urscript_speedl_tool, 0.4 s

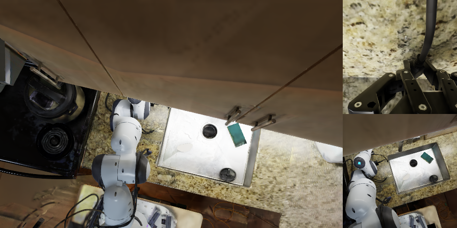R -141 1591 484, 7 86 50, -99 0 14, 23. Camera 1761, 0 98 18, 100 0 0

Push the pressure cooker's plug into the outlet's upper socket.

speedl(in_tool([0.002, -0.001, -0.009, 0.00, 0.02, 0.00]), a=5)
rq_move(254)
